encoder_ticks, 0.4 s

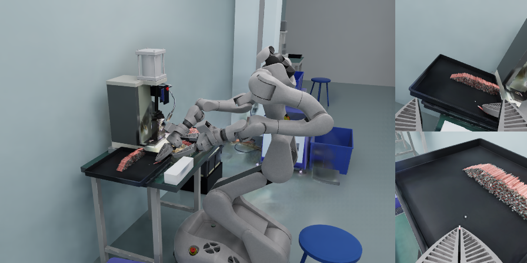R joints -38 -29 -53 -106 43 -53 0, 542 127 23, 43 61 -67, 82 -58 0, 0. L joints 142 -18 -9 -167 -18 30 -11, 352 256 180, 93 0 -38, 13 -93 33, 119. Camera -316 1663 825, 35 -87 -34, -93 -38 0
1611,1719,1449,845,2532,1445,2051,0,3661,1844,1950,151,1849,2395,1926,119

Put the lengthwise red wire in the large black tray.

1607,1722,1469,822,2553,1412,2029,17,3661,1844,1950,151,1849,2395,1926,119
